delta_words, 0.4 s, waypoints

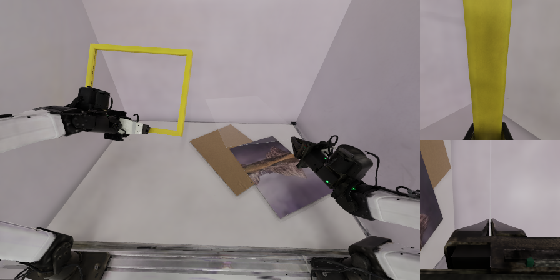R 314 364 426, -21 5 98, 0 -100 5, 1. L -311 372 500, 13 65 75, -12 76 -64, 20. Camera 590, 1 66 76, 100 -1 0

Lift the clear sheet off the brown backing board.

R right 50 up 15 away 9 tipnear 1 cw 4 tipright 1 close 1 L left 14 down 45 away 14 tipnear 15 ccw 5 tipleft 1 close 20
